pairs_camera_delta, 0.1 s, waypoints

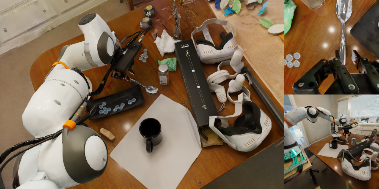R -56 -87 1004, 38 49 79, -51 82 -26, 31. Camera 866, -13 -50 -85

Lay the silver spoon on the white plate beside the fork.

position x=-2 y=+1 z=+0 rotation rx=-0.1 ry=-0.3 rz=+0.2 grip=+1
